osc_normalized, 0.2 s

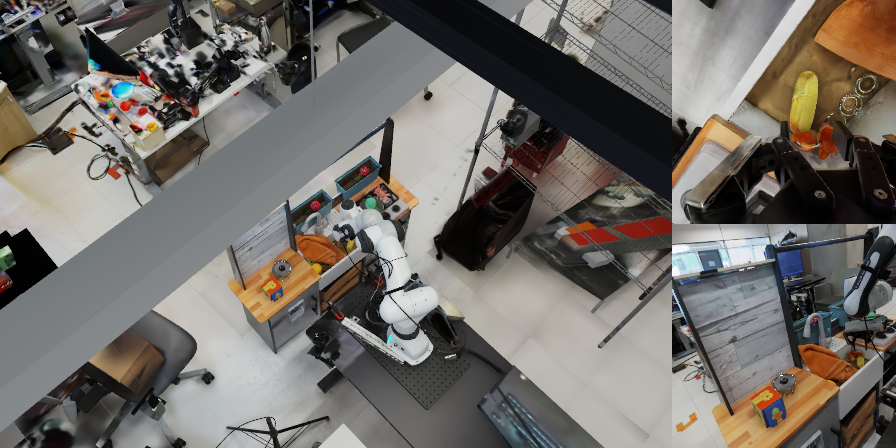R 627 -236 168, -1 -8 -100, 78 62 -6, 48. Camera -612 942 3153, 39 -34 -86, -64 -76 1

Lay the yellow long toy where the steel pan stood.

[-0.008, -0.001, -0.051, -0.004, -0.012, -0.014, -0.09]
